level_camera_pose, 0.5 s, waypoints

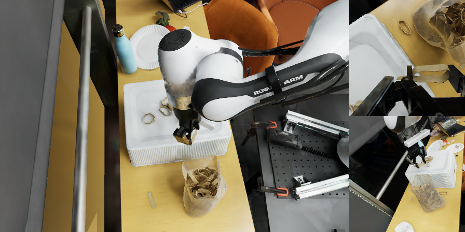R 55 744 316, 16 97 -19, -44 -11 -89, 54. Camera 1009, 0 89 45, 100 0 0
R514686329516597481456489411054

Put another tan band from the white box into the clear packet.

R519683309529592476475483405014
